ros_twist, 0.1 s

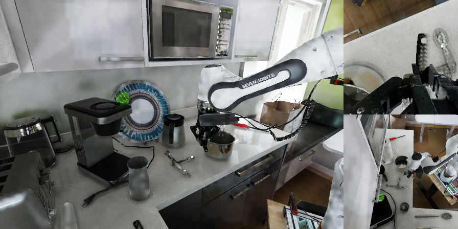R 480 -135 170, 5 -7 -100, 82 57 0, 19. Camera 324 530 562, 40 -84 -36, -90 -43 1

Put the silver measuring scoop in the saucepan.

twist: {linear: {x: -0.004, y: -0.106, z: -0.003}, angular: {x: 0.08, y: -0.04, z: -0.26}}
gripper: {position: 0.000}
